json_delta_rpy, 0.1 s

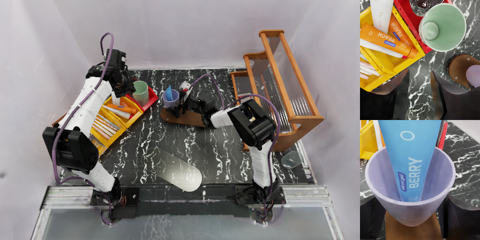R 413 70 111, 40 91 -5, 91 -40 0, 71. L 408 255 212, 59 12 -80, 33 -94 11, 28. Camera -123 11 849, 51 2 -86, 0 -100 -2

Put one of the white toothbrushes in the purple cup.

{"right": {"grip": 0.34}, "left": {"position": {"x": -2.0, "y": 21.9, "z": -5.7}, "rotation": {"roll": 0.7, "pitch": 3.2, "yaw": 6.6}, "grip": 0.28}}
